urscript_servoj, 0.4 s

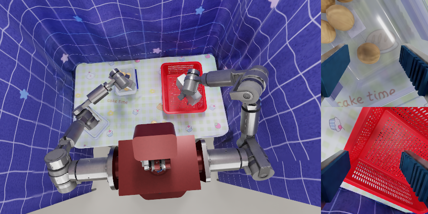R joints -124 -99 143 -105 -28 -50 129, 347 -169 211, 0 0 -100, 87 50 0, 58. L joints -135 -91 150 -65 -29 83 -23, 519 184 65, 20 -4 -98, -49 -87 -7, 58. Camera -12 -17 1224, 30 -1 -95, -7 -100 -1
servoj([-2.1573, -1.7351, 2.4918, -1.8271, -0.4865, -0.8803, 2.2498]) # right
rq_move(56) # right
servoj([-2.3585, -1.5965, 2.6246, -1.1330, -0.5140, 1.4504, -0.4061]) # left
rq_move(56) # left

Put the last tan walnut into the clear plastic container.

rq_move(57) # right
servoj([-2.4026, -1.5911, 2.6570, -1.3106, -0.5164, 1.6227, -0.4232]) # left
